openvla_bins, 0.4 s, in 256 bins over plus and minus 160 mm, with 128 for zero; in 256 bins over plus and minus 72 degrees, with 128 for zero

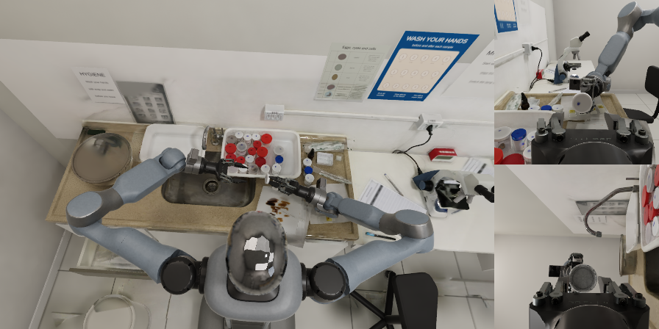R 95 63 1206, -93 -35 -7, -22 41 88, 43. L -6 41 1181, 95 20 23, -7 88 -46, 61. Camera 1268, 1 -48 -88

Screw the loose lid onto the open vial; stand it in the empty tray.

126 127 126 125 126 132 60 133 128 130 128 128 127 148
